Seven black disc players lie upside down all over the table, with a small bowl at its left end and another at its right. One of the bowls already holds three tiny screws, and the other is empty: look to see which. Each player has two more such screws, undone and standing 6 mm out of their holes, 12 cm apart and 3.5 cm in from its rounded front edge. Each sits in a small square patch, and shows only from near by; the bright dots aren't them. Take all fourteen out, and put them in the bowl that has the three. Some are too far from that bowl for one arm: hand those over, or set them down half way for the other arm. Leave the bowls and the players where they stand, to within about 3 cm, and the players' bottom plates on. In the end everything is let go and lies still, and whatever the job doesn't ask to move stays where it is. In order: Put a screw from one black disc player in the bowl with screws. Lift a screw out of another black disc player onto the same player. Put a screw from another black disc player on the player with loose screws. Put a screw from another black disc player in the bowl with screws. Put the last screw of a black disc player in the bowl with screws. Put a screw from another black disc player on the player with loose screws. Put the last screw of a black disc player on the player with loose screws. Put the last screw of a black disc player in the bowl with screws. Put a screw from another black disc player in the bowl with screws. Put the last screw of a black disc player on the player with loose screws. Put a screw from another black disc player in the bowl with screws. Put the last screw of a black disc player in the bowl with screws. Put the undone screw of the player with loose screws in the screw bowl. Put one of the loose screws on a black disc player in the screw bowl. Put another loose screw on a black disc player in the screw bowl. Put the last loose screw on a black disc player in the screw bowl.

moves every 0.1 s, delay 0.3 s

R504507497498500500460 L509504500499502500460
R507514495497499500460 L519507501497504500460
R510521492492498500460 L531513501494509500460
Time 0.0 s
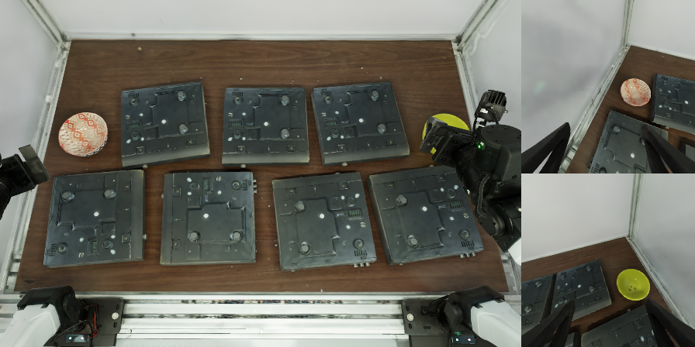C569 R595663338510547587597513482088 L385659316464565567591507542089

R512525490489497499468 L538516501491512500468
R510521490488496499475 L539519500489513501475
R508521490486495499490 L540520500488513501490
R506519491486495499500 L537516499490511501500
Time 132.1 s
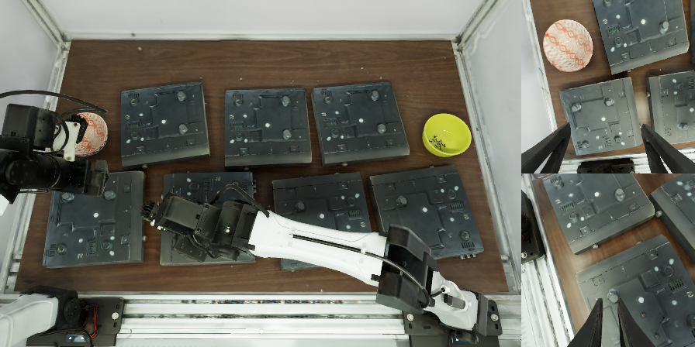C569 R460694288449585515534504594017 L414679316504595531599500486088

R490518493501494499500
R492520494501495499500
R491523494501494499500
R490525494500494499500
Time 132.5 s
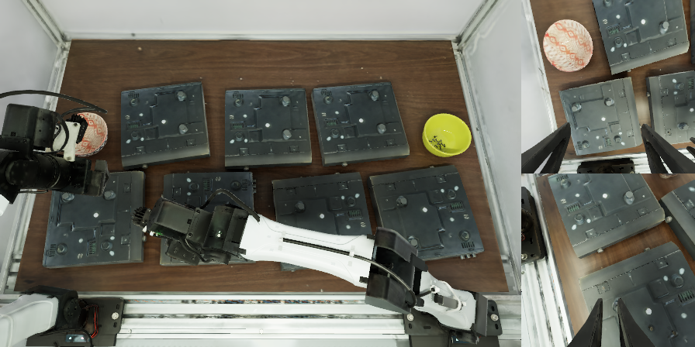C569 R456696286449585514530502595017 L414679316504595531599500486088

R490525494500494500500
R490522494500495500500
R490517494501496501500
R491516494500496501500
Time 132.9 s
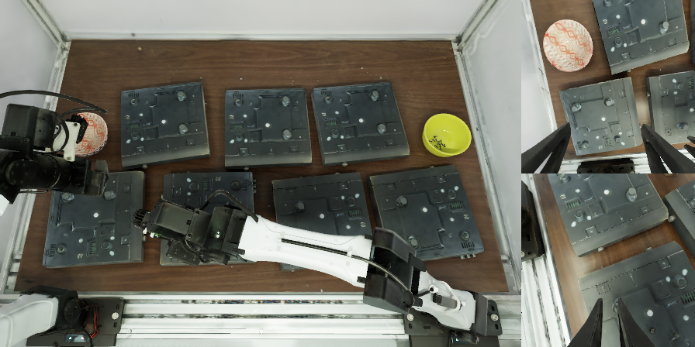C569 R456698286450585514528501596017 L414679316504595531599500486088

R491516494500496501500
R492517494500496500500
R492517494500496500500
R494516494500497500500
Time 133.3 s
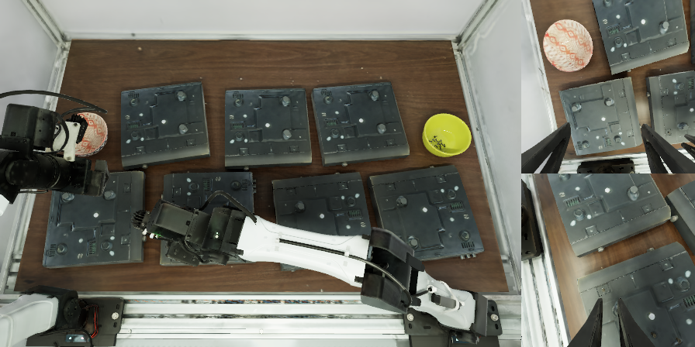C569 R456699286449585514528501596017 L414679316504595531599500486088

R495511495
R497504498
R499499500
hold
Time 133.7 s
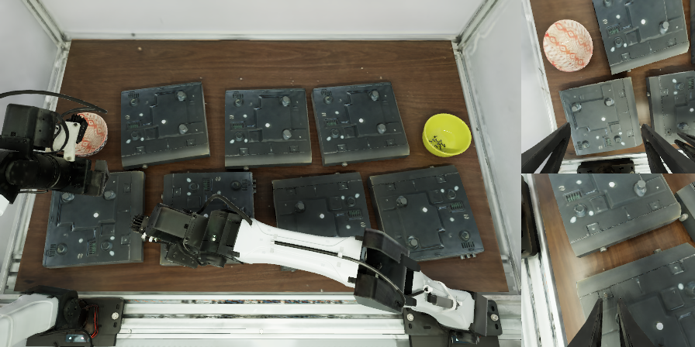C569 R454703285449585513525501597017 L414679316504595531599500486088

R502501501
R502501501
R502500501
R502499501
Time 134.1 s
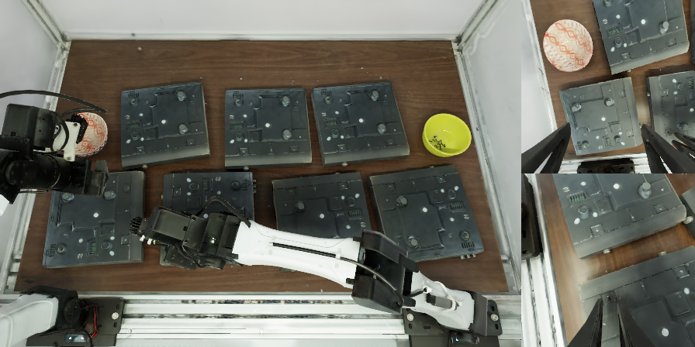C569 R453703285448585512524501597017 L414679316504595531599500486088

R502499501
R502499501
R501498501
R500497501
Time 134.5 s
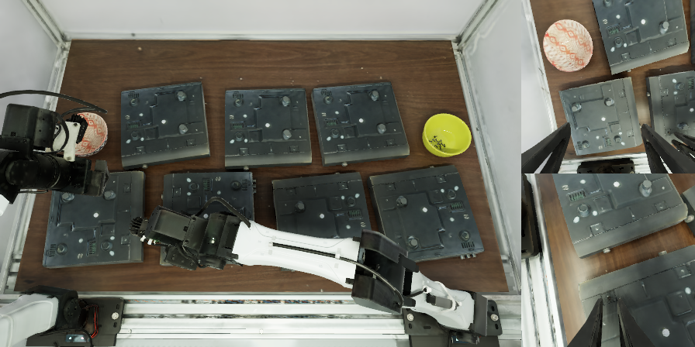C569 R454703284448585512524501597017 L414679316504595531599500486088

R500497501
R500501501
R501504500
R501507499
R500506499
R498503501
R496502501
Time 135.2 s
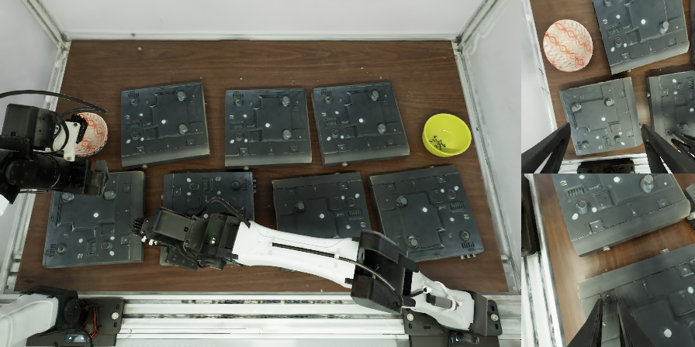C569 R454705284449585512524501597017 L414679316504595531599500486088

R496504501
R497503501
R499503500
R500503500
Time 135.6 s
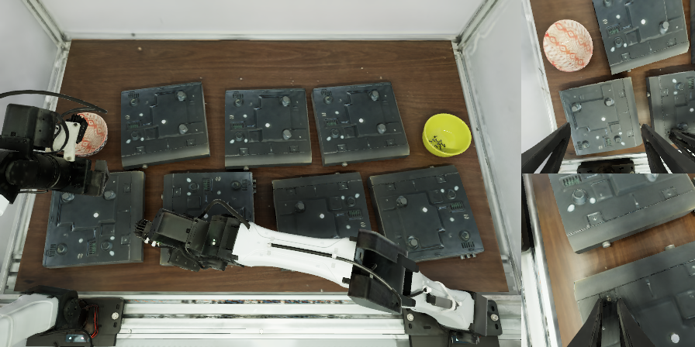C569 R455707284449585512524501597017 L414679316504595531599500486088

R501503500
R501503500
R501503500
R502503500
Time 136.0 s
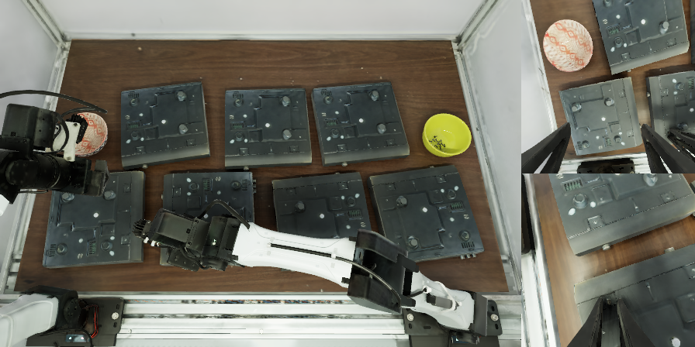C569 R454707284448585512524501597017 L414679316504595531599500486088

R502503499
R502503499
R503503499
R503503499
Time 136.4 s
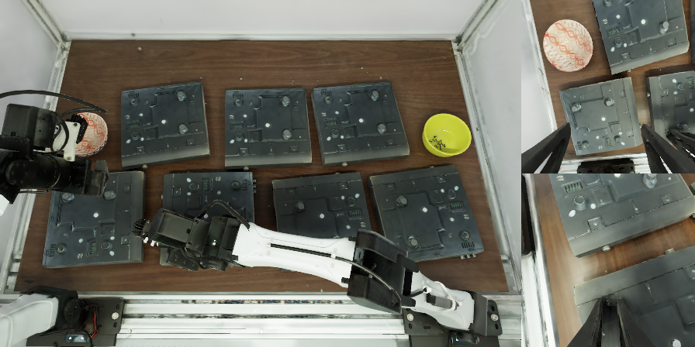C569 R453707285447584512524501597017 L414679316504595531599500486088

R503503499
R503503499
R503504499
R504505498
R503504499
R503504499
R503504498
R503504499
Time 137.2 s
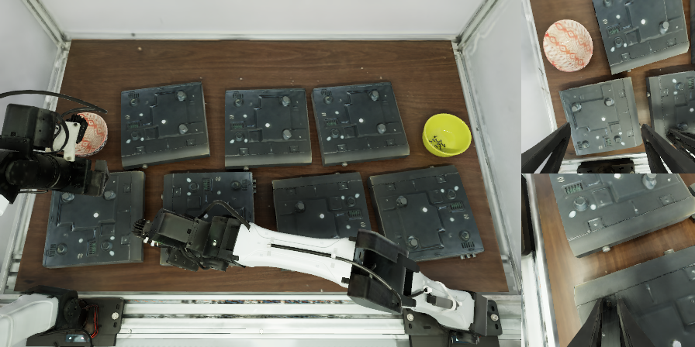C569 R453707285447584512524501597017 L414679316504595531599500486088

R503504499
R503504499
R503504498
R503504499
R503504499
R503504499
R503504499
R503504499
R502503499
R502503499
R502503499
R502503499
R502503499
R502503499
R502503499
R502503499
R502503499
R502502499
R501500500500499499483
R500498500500499499483
R501498502500500499492
R501498503
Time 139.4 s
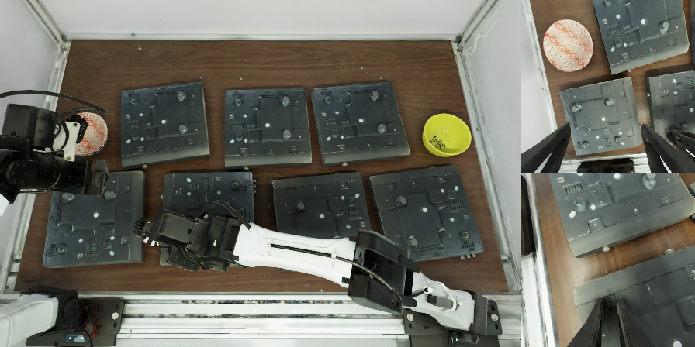C569 R453707284447584512524502597012 L414679316504595531599500486088

R500498503
R500498503
R500498503
R499498503
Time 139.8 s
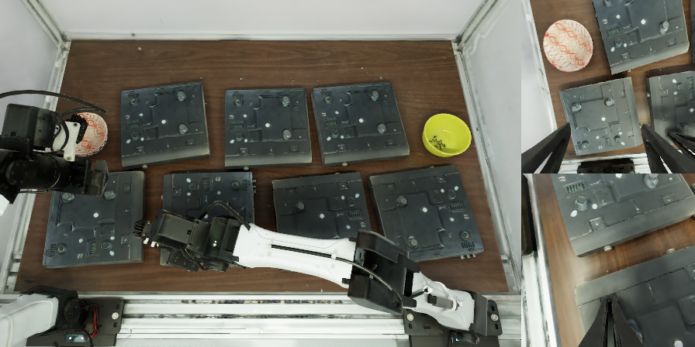C569 R453707284447584512524501597004 L414679316504595531599500486088

R497498503
R496498503
R495498502
R496498502
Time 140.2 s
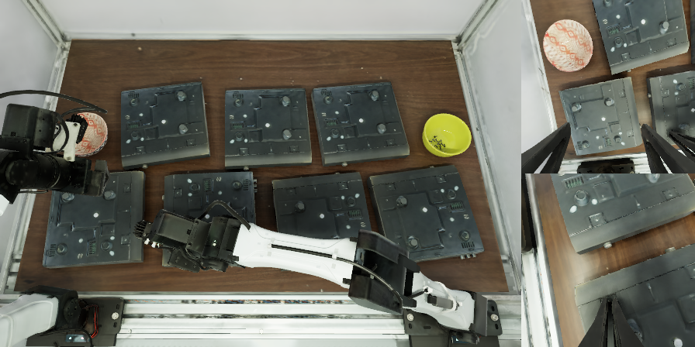C569 R455707284449585511524501597004 L414679316504595531599500486088

R496499501
R496499501
R497499501
R497486501
R497472501
R497462501
R497452501
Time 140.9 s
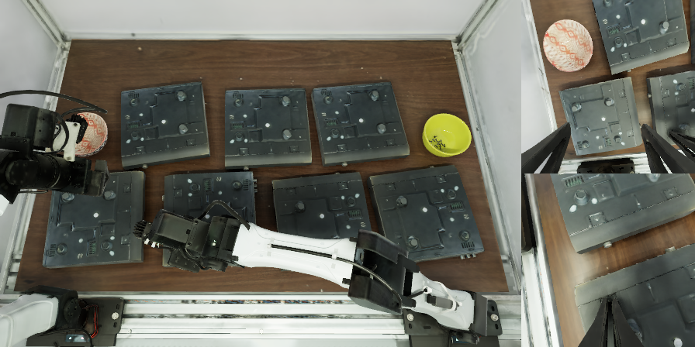C569 R455707284449586511524501597004 L414679316504595531599500486088

R496449501502500504496
R493450502502500506496
R493458502502500506496
R493464502502500506496
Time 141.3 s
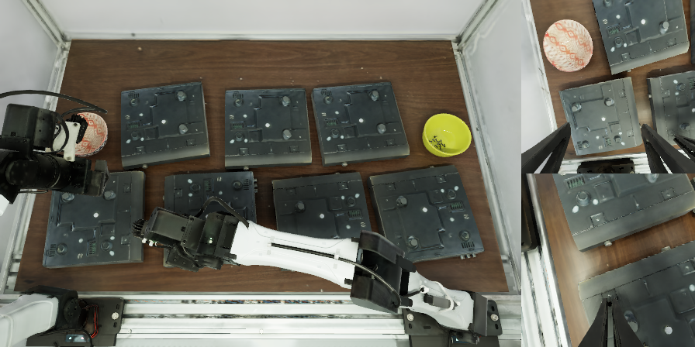C569 R456703283453588510524502597004 L414679316504595531599500486088

R493469502502500506496
R491469502502500507496
R499470507502501508496
R507472511502502508496
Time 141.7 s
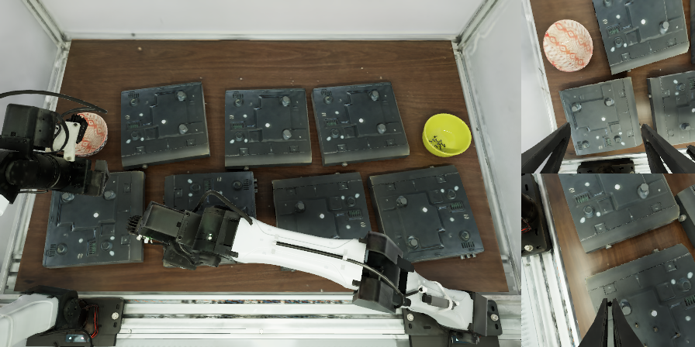C569 R456696283454588510524502597004 L414679316504595531599500486088

R520473517502505508496
R523457523503507512496
R520439528504509518496
R502432524505507521496
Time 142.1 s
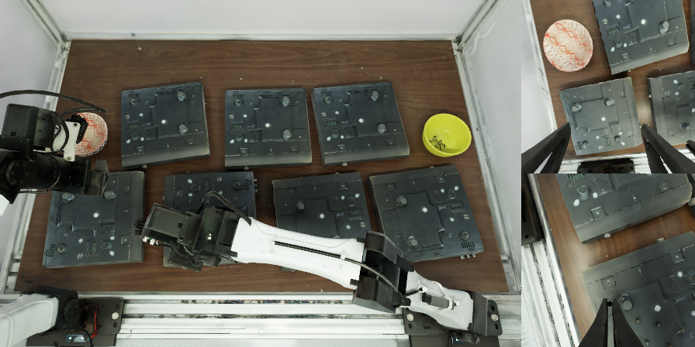C569 R462702283462592508525502597004 L414679316504595531599500486088

R503438523505507520496
R504449520505507518496
R518460521503509514496
R523458525503510514496
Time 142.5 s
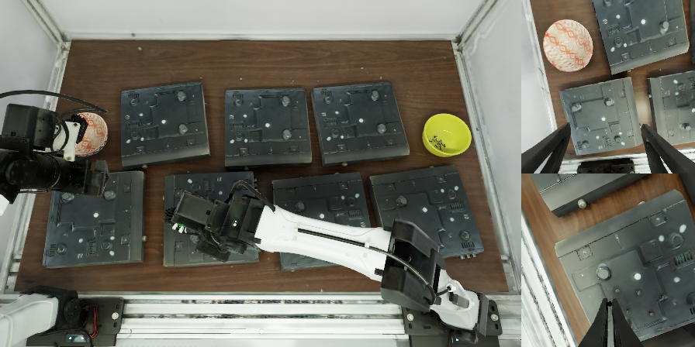C569 R474700288464593510531502595004 L414679316504595531599500486088

R519453527504511516496
R520452528505511516496
R520454526505510516496
R519458524505509515496
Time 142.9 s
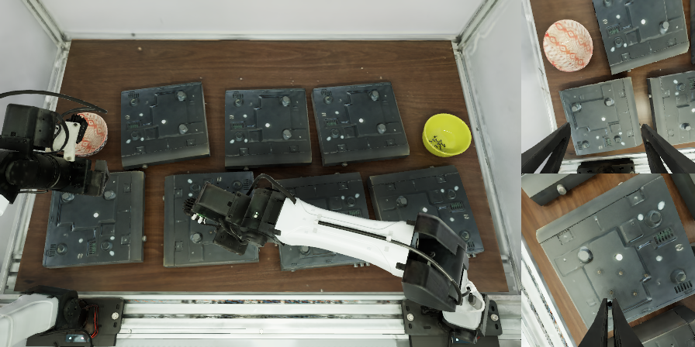C569 R484701292467594511537502593004 L414679316504595531599500486088

R522460525505510514496
R522461526505510514496
R521463525505509513496
R523463525505509513496
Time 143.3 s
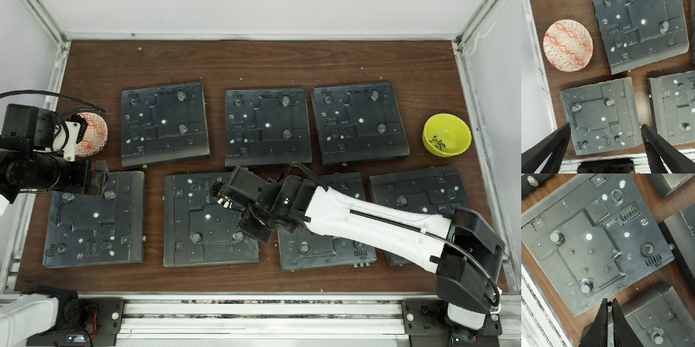C569 R496699298468594514546502589004 L414679316504595531599500486088

R524464526505509513496
R523466524505509512496
R524467525505508512496
R525468525506508511496
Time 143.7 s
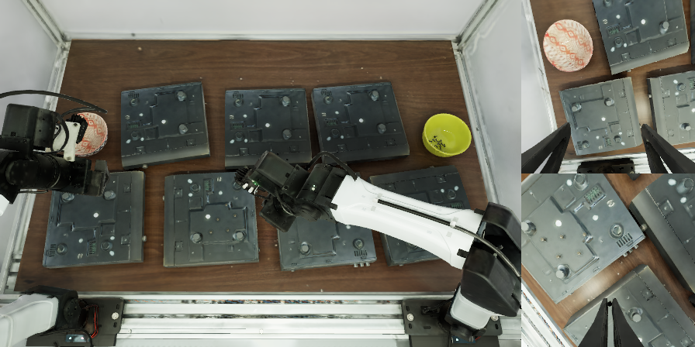C569 R508698304470594516554503584004 L414679316504595531599500486088

R526470523506507510496
R527470524506507510496
R529471523506507509496
R528473522506506509496
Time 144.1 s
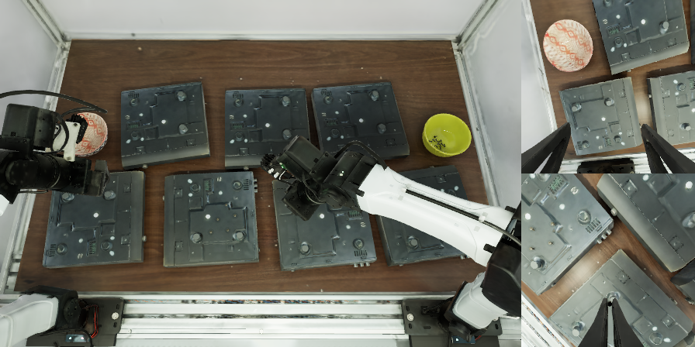C569 R520697310472594517562505578004 L414679316504595531599500486088

R530474522506506507496
R531475522506506507496
R529476521507505507496
R532477521507506506496
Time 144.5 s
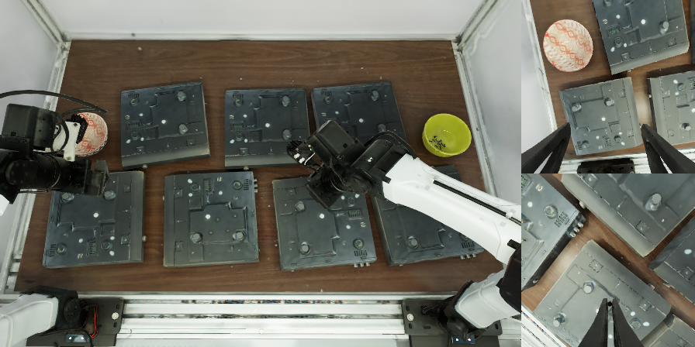C569 R531695315473595519569506572004 L414679316504595531599500486088

R533476522507506506496
R530476522507505506496
R532477522507505505496
R533478521507505505496
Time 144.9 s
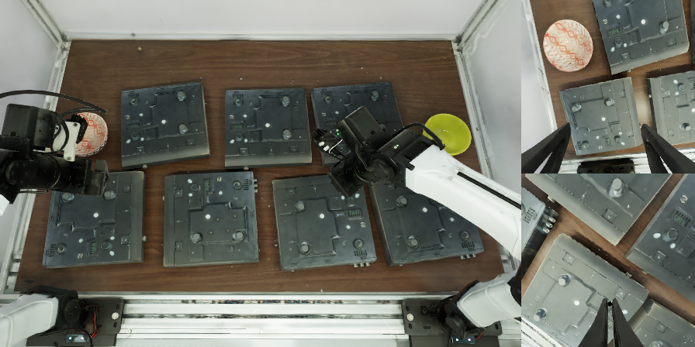C569 R543695321476595519575506566004 L414679316504595531599500486088

R531479520507505504496
R533479521507505504496
R534479522507505504496
R532478522508505504496
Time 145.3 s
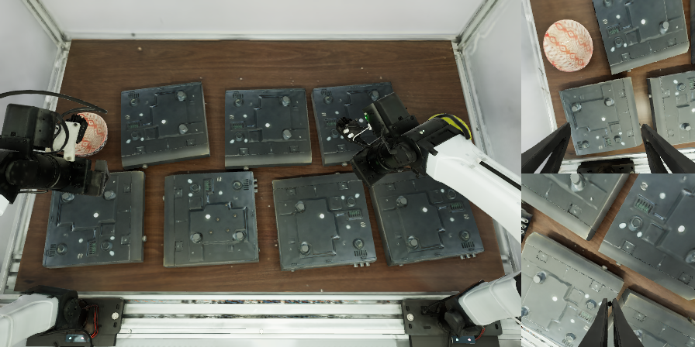C569 R556695326478596520581506559004 L414679316504595531599500486088

R533478525508505503496
R532478527508505503496
R530478528508504503496
R532480530508505502496
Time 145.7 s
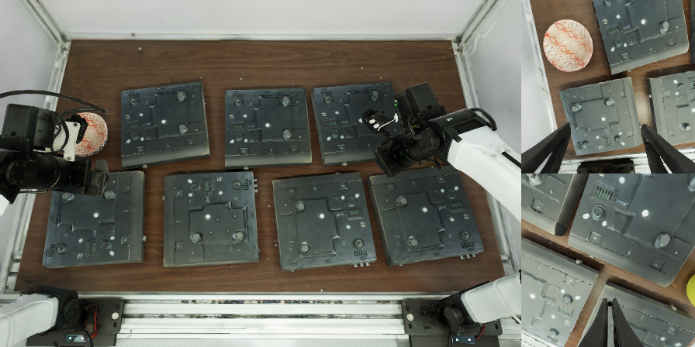C569 R569695330481596519586507551004 L414679316504595531599500486088

R534483529507505502496
R532484527507505501496
R534483528508505501496
R535483529508505500496
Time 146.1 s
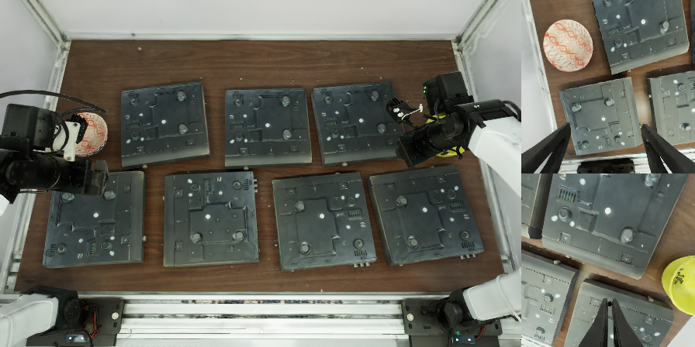C569 R580694336483596520589507544004 L414679316504595531599500486088

R534482529508505500496
R536485530507505500496
R537487529507506500496
R535488528507505499496
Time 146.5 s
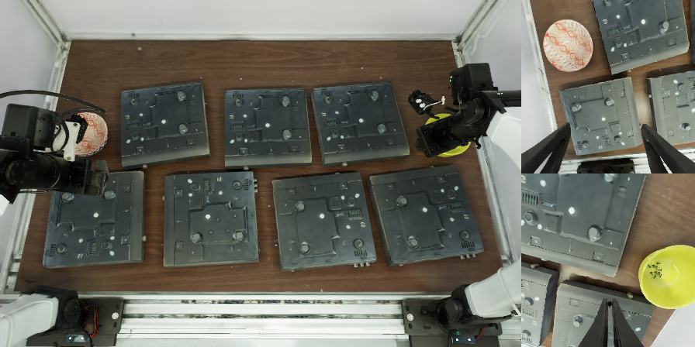C569 R592695341485597520593507537004 L414679316504595531599500486088

R533497526507506499496
R529504525508506499496
R526509525508506498496
R519502525510504498496
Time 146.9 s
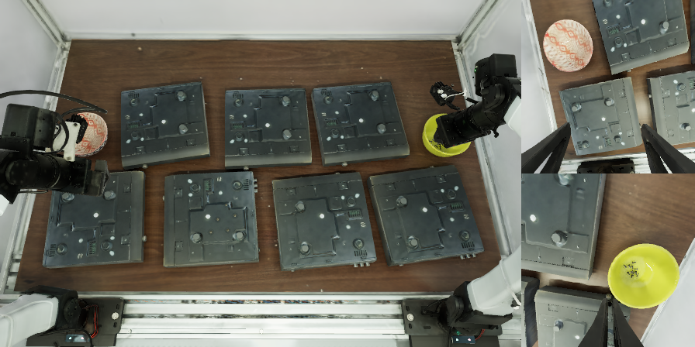C569 R604696346487597519595507529004 L414679316504595531599500486088

R513501523510504497496
R509500521510504497496
R508502519510505496496
R507505517509506497496
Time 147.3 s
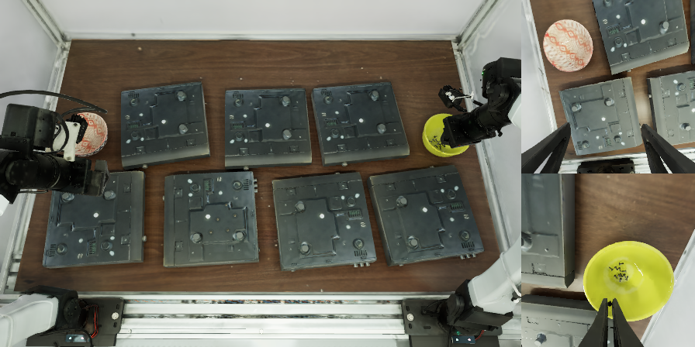C569 R610703348488598516597508524004 L414679316504595531599500486088

R507504516508506497496
R506500518509506497496
R506498518509505497496
R505497516509505497496
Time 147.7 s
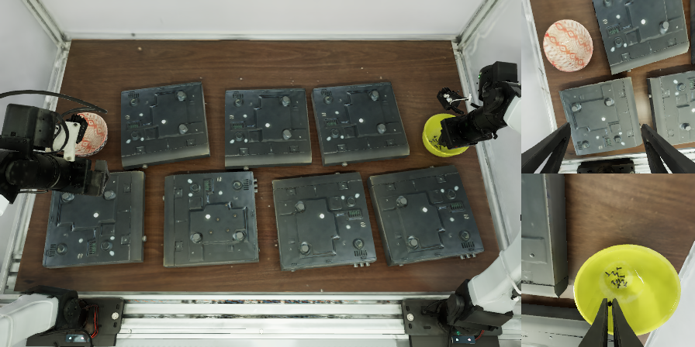C569 R611707349489598517597507522004 L414679316504595531599500486088

R505497515509505497496
R505497515509505497496
R505494515509504497496
R504492516509503497496
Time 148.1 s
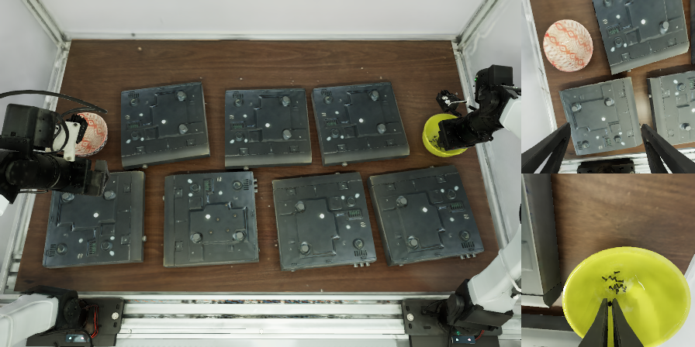C569 R612711349490598517598506519004 L414679316504595531599500486088

R504490516509503498496
R504489515509502498496
R503489515508502498496
R503489515508502498496
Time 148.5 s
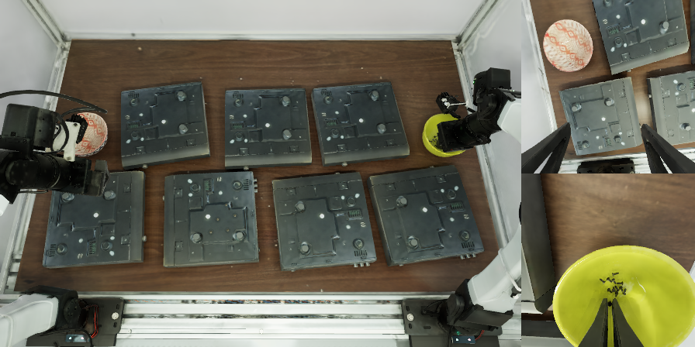C569 R612712349491598517598506517004 L414679316504595531599500486088

R503489513508502498496
R502490511507501498496
R501491508505501499496
R500490505504500499496
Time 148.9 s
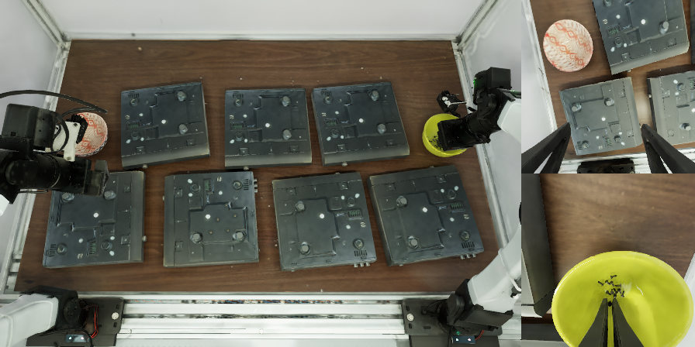C569 R613712351492598519599505516004 L414679316504595531599500486088

R500491503
R499491502
R499494500
R499498499
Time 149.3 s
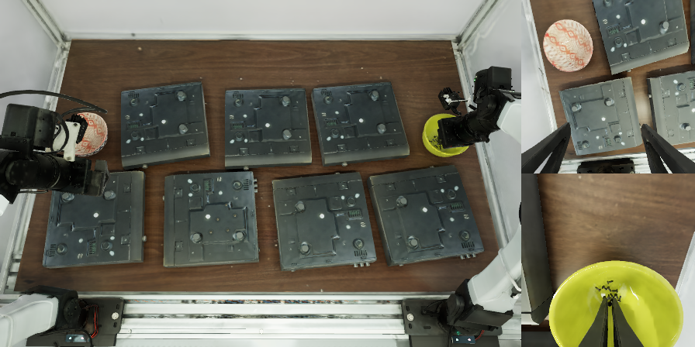C569 R613712353494597523599503515004 L414679316504595531599500486088

R499502498
R499503498
R499503498
R499502499
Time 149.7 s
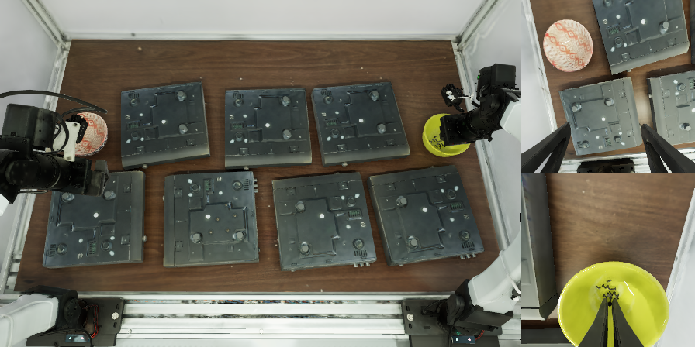C569 R613709354494596526599502515004 L414679316504595531599500486088

R500502499
R500502499
R500502499
R500502499
R500502499
R500502499499500500514
R500502499499500500514
R500502499499500500512
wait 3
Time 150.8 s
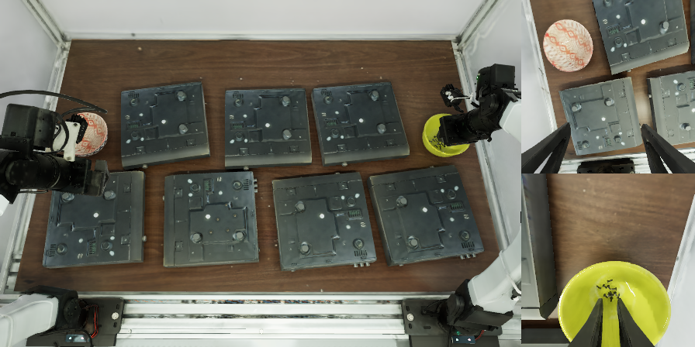C569 R613709353494597525599502515016 L414679316504595531599500486088

R500489499
R500477499
R498468500500499500500
R495460502502498500500
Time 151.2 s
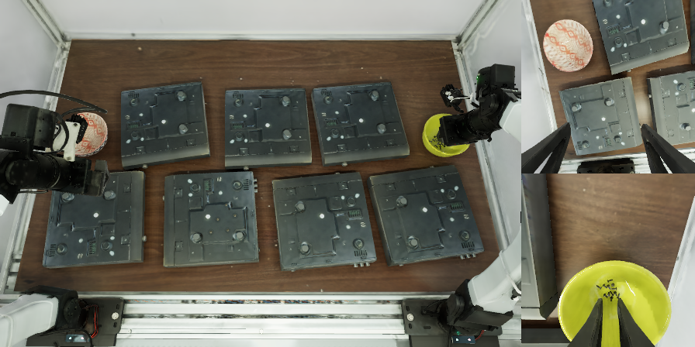C569 R613709353494597525599502515017 L414679316504595531599500486088

R484459497502495500500
R473459491503492500500
R463466488503490500500
R458473486504490500500
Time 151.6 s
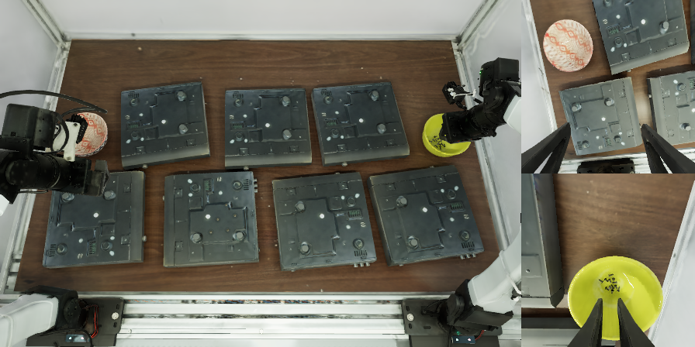C569 R612705352493597522599503516017 L414679316504595531599500486088

R461483485503491501500
R462492481501492501500
R463494483501493501500
R464494484502494501500
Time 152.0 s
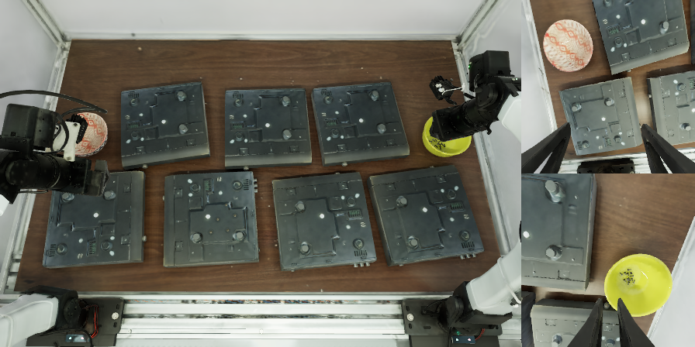C569 R601696349491597523596502526017 L414679316504595531599500486088

R462492486503494501500
R461492487504495501500
R464492489504496501500
R462492489504496501500
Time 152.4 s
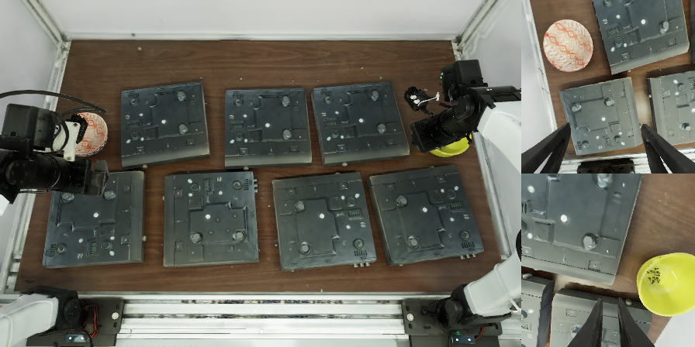C569 R588697343489597520593503537017 L414679316504595531599500486088

R462492490505495502500
R464492491505496502500
R462492491505495502500
R461492491505496502500
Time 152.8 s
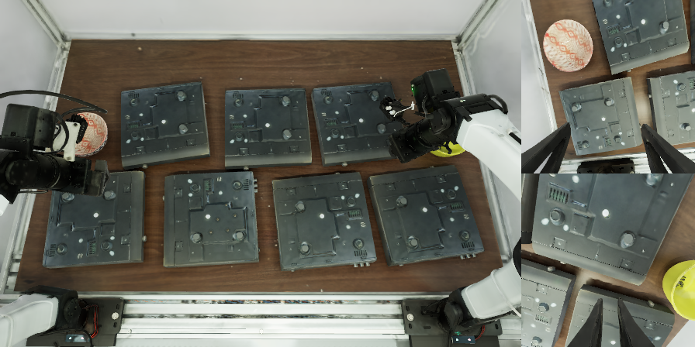C569 R576697337487597518589504545017 L414679316504595531599500486088

R463493491505496502500
R462493490505496502500
R462493490505496502500
R463493492505496503500
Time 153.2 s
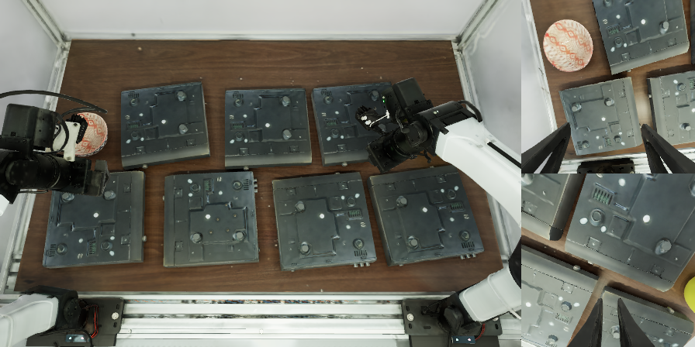C569 R563697332485597518585503553017 L414679316504595531599500486088

R461493492504495503500
R459493493504495503500
R460494494504496503500
R457495495504496503500
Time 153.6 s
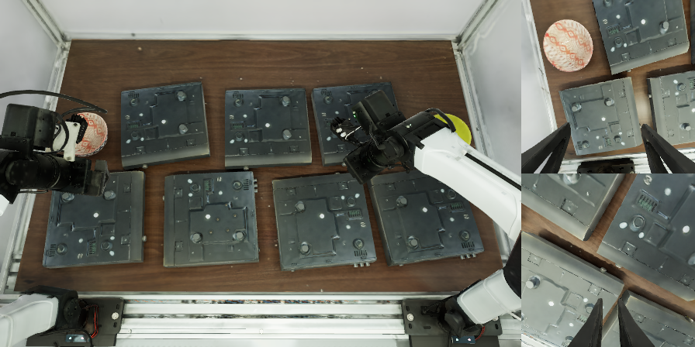C569 R552697326483597517580503560017 L414679316504595531599500486088

R456498495503496502500
R458498496503496502500
R456497495503495502500
R457497494503495502500
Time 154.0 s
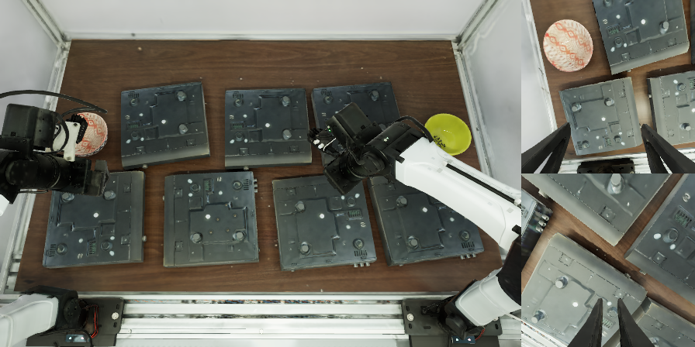C569 R540696321481597517574503567017 L414679316504595531599500486088

R458497495503496502500
R458499493502495502500
R458499491502495502500
R460499491501495502500
